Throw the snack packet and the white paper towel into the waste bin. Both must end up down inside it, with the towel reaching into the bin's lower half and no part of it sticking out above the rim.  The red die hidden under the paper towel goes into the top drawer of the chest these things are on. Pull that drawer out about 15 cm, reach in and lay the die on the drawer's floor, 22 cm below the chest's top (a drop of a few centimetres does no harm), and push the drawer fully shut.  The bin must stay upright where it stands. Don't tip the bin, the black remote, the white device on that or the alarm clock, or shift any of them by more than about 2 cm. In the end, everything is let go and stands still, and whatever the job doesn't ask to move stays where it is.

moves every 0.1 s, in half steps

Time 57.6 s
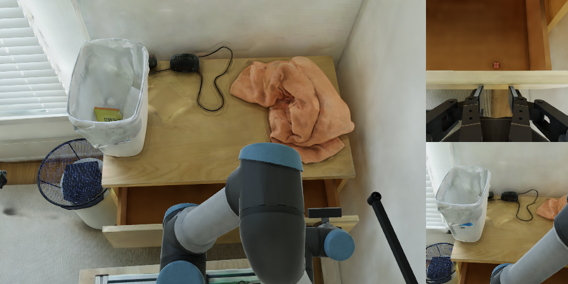C563 R575857358498591542600501503035

R501500536
R499500537
R498498536
R499498537
R501498536
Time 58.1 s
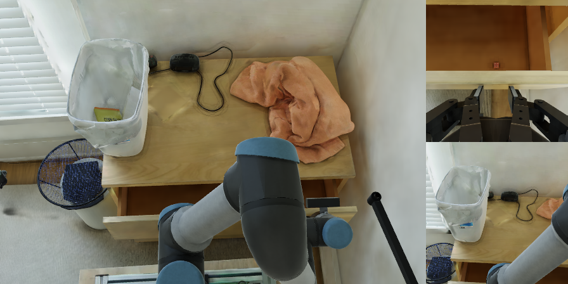C563 R574856366498591542600501503035

R500500532
R500500532
R498500533
R499500537
R499500537
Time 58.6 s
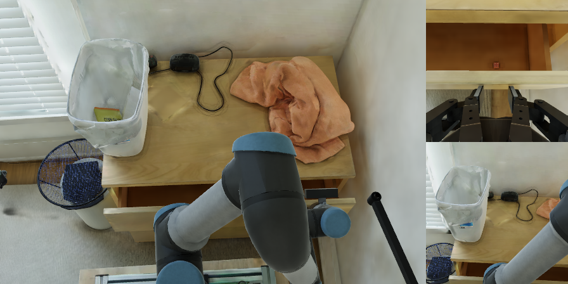C563 R574857373498591542600501503035

R499500537
R499498534
R499498534
R500500532
R499500530
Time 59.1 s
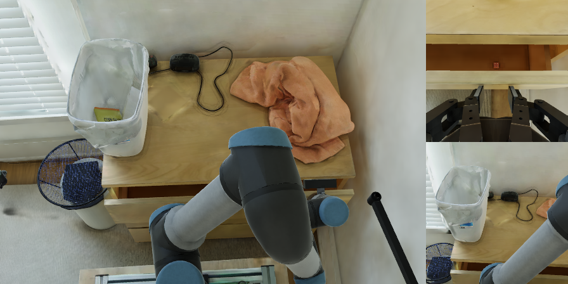C563 R574857380498591542600501503035

R499500527
R498498526
R500500524
R500500522
R501500519
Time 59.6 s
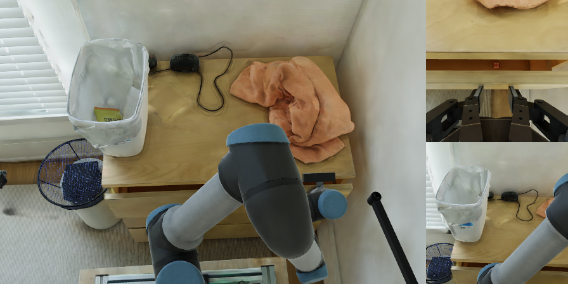C563 R574857385498591542600501503035

R500498517
R500498517
R500498517
R500500514
R501500512
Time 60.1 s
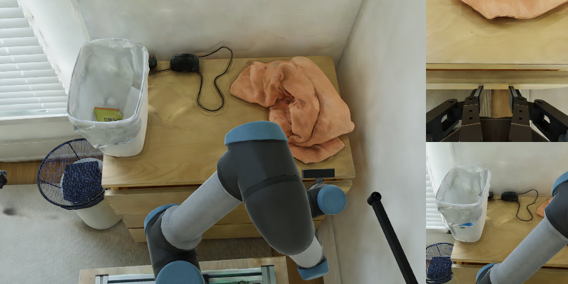C563 R573857387498591542600501503035

R501500512
R501498512
R501498512
R500498510
R500500510
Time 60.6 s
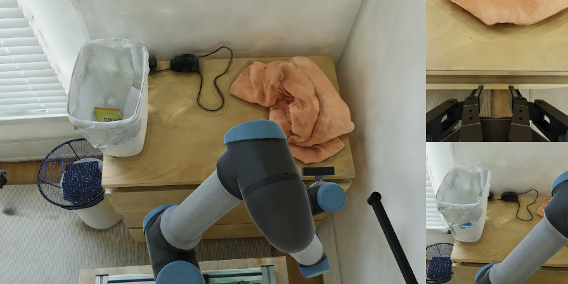C563 R573856389498591542600501503035

R501500509
R501500509
R500498507
R498498508
R500500510
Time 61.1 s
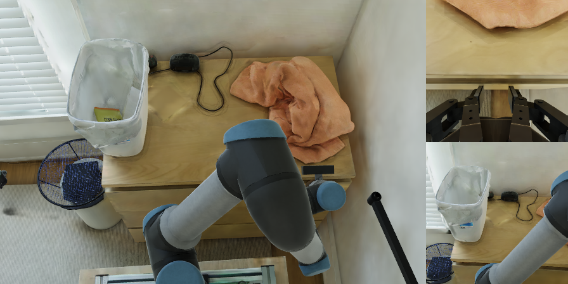C563 R573857390498591542600501503035

R500500510
R500500510
R500498510
R501498509
R499498506
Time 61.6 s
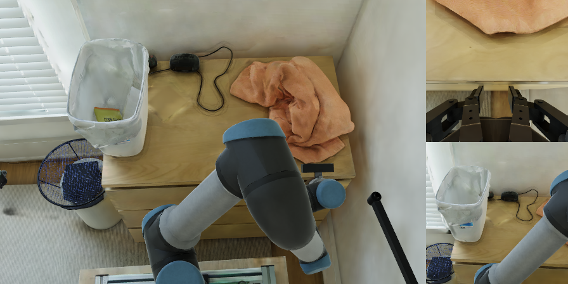C563 R573856392498591542600501503035

hold
hold
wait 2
R501490494500500500525
R501480487500500500525
R501474480499500498524
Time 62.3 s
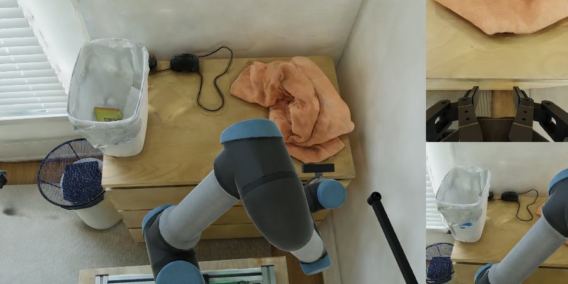C563 R573855390498591542600501503054

R501474477499500498512
R501474477
R501472477
R501480484
R500480483500500500525
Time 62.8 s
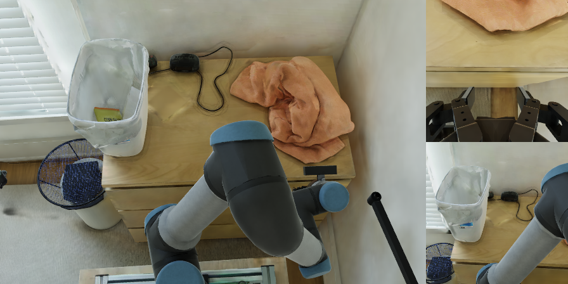C563 R574850386498591542600500503060

R501480480500500500525
R500472476500500500525
R501472477500500500512
R501472477
R501474477
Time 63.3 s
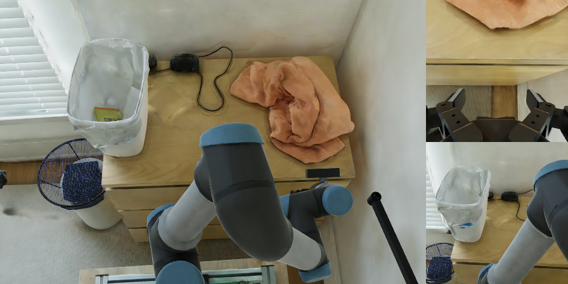C563 R574844382498591542600501504085

R500482483
R500490490
R499496496
hold
hold
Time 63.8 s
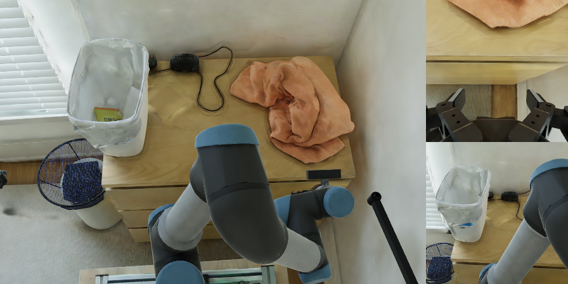C563 R574843380498591542600500504085

hold
hold
hold
hold
hold
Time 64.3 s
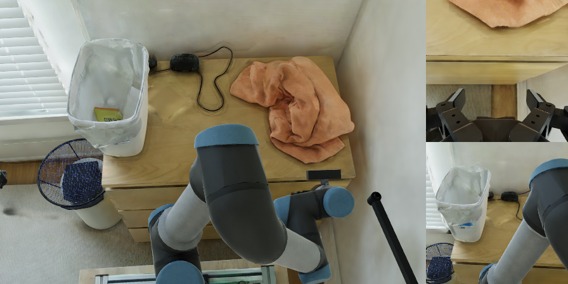C563 R574842380498591542600500504085

hold
hold
hold
hold
hold
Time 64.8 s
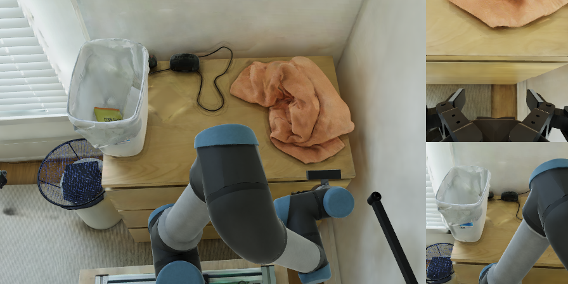C563 R574842380498591542600500504085

done
